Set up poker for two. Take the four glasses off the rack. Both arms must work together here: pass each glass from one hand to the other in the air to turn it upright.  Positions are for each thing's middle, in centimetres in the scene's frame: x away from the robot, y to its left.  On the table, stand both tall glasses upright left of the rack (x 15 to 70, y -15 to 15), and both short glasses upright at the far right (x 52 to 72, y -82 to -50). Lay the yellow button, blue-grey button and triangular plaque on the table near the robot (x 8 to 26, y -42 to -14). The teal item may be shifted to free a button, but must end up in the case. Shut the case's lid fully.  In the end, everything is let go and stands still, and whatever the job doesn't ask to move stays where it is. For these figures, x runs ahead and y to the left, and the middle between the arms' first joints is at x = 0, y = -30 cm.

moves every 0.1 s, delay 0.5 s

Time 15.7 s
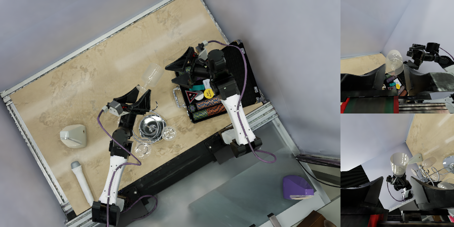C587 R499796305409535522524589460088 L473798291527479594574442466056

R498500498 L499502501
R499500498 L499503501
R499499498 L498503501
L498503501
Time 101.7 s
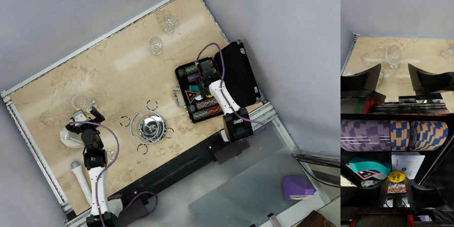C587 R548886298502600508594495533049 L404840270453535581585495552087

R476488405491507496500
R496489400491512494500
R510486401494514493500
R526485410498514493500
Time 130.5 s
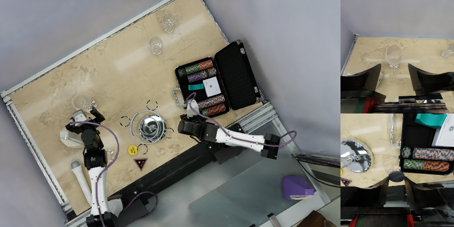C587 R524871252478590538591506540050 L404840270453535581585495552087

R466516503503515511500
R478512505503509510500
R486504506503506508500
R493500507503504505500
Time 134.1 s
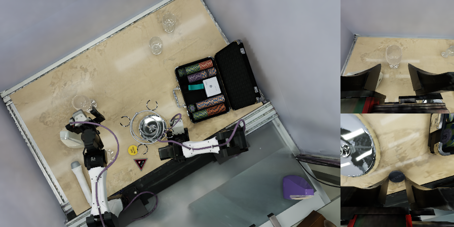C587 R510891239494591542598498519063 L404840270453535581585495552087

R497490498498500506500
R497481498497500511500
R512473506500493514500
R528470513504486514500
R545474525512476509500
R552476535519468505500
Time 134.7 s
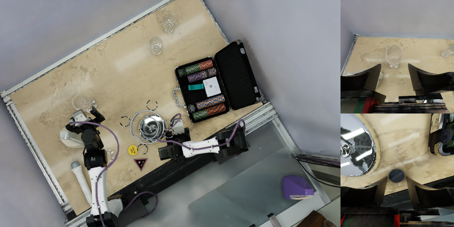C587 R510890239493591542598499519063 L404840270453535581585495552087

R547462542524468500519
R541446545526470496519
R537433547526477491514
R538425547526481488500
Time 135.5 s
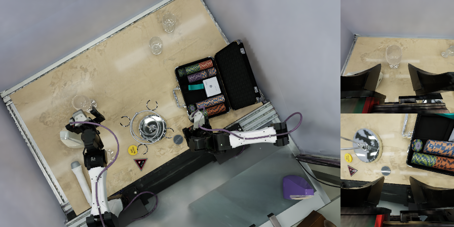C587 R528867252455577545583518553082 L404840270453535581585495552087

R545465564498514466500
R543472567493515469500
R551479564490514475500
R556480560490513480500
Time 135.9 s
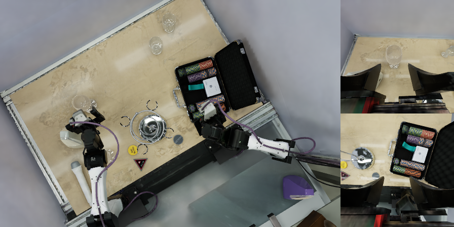C587 R542843270467570563586495550082 L404840270453535581585495552087

R556484549490511486500
R552485542493508490500
R539489531495504494500
R529492523496501496500
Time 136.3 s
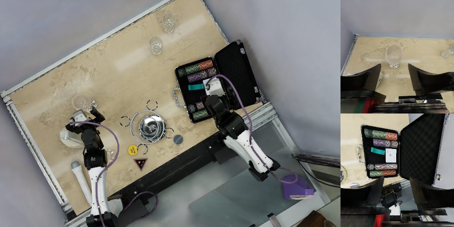C587 R559835290511579561590467526082 L404840270453535581585495552087

R513492517
R503491514502497500500
R497491512503497501500
R496492511504498501500
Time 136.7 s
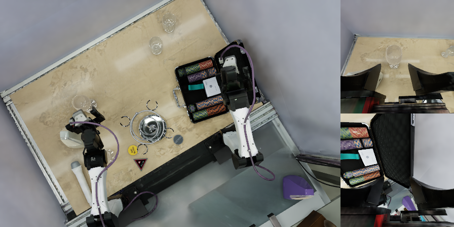C587 R578834302533583545589457515082 L404840270453535581585495552087

R496492511504498501500
R497493511504498501500
R497493510504499501500
R497496508503499501500
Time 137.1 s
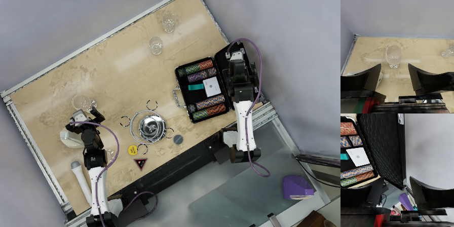C587 R582834304535584542588455517082 L404840270453535581585495552087

R498498506
R499499503
hold
hold
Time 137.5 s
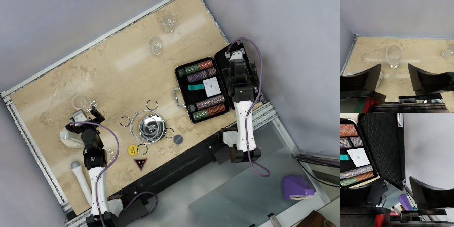C587 R582832305534583544588455517082 L404840270453535581585495552087

hold
hold
hold
R504509502496502500500
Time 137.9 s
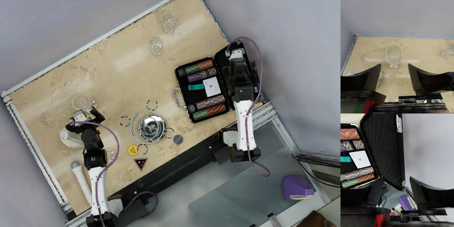C587 R582832306533583546588455517082 L404840270453535581585495552087

R507518505492505500500
R509532502484507501500
R510541497478509503500
R501530493481508505487
R491516490485506507487
R478496489493503509482
R466491487497502512490
R454490489499500512483
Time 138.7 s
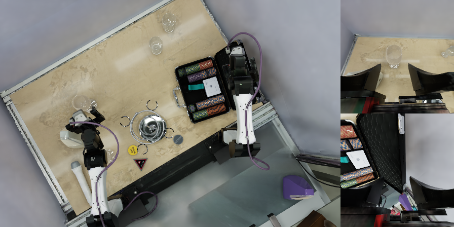C587 R584839309535587534588457519082 L404840270453535581585495552087

R445491491500498513489
R436496494502496513491
R432502496502495512500
R433511496501494509504
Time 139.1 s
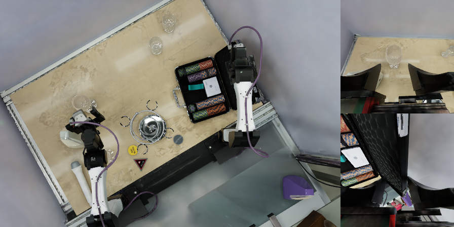C587 R583840309534591525590461519062 L404840270453535581585495552087

R436516497501494506500
R441524498500495502513
R446530499500495499510
R453539499500496494513
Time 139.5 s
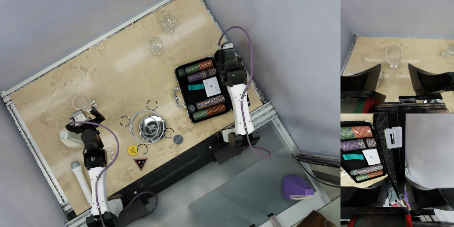C587 R566836309523592533591468525051 L404840270453535581585495552087

R460545499500497489507
R468549499500498485517
R474551500500498482513
R485546502502499480513
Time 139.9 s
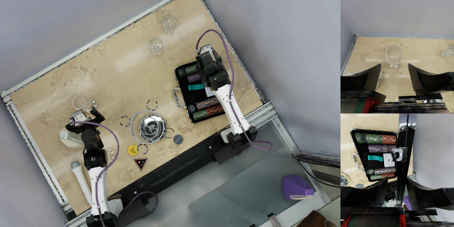C587 R544840310513592537589473536064 L404840270453535581585495552087

R493541504504500479505
R500536504505501478500
R503533504506501478500
R505528500505501479500
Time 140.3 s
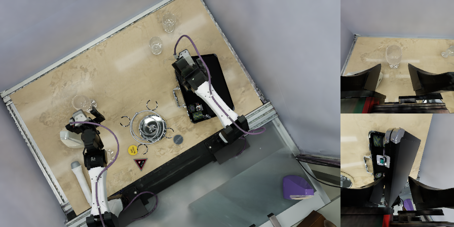C587 R529854309517592535583467546083 L404840270453535581585495552087

R506523498504501480500
R505511496504502484500
R504501494503502487500
R506489491501500487500
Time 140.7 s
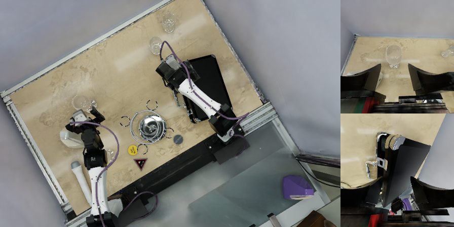C587 R521867308528590534575457550088 L404840270453535581585495552087

R509482487498499486500
R507474493499499488500
R505467499500500490500
R503465506503502494500
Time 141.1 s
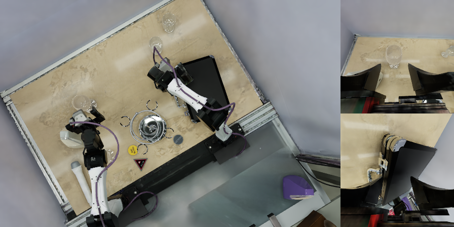C587 R518876308538586535570449551088 L404840270453535581585495552087

R502468508504502496500
R509480502502502494500
R514490498500502492500
R517497495499502491500
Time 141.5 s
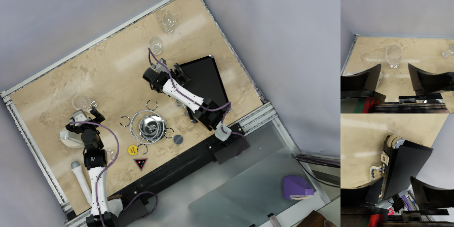C587 R514870308539585536567447552088 L404840270453535581585495552087

R516498495499502491500
R515498496500502492500
R515498496500502492500
R513498497500502493500
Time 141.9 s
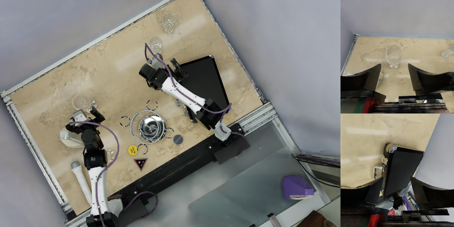C587 R511863311535585539570448550088 L404840270453535581585495552087

R510499498500501495500
R506500498500501496500
R503501499
R502501499
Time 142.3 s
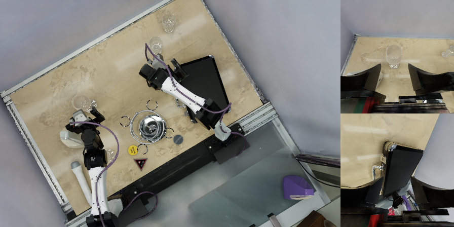C587 R512862311538584539568446550088 L404840270453535581585495552087

hold
hold
hold
hold
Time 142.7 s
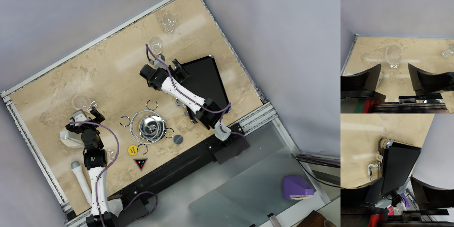C587 R515862310542582538566443548088 L404840270453535581585495552087

hold
hold
hold
hold
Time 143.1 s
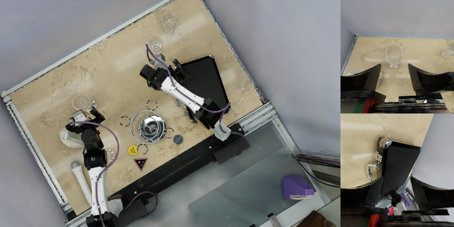C587 R515862310543582538566443548088 L404840270453535581585495552087

hold
hold
hold
hold
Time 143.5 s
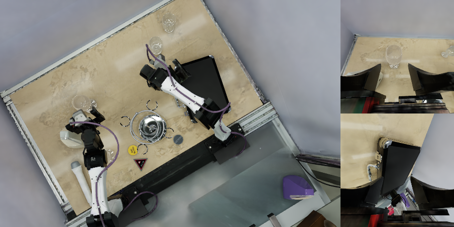C587 R515862310543582538566443548088 L404840270453535581585495552087

hold
hold
hold
hold
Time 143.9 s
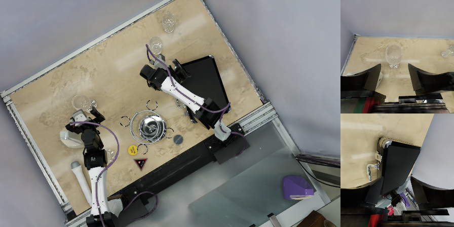C587 R515862310543582538566443548088 L404840270453535581585495552087

done
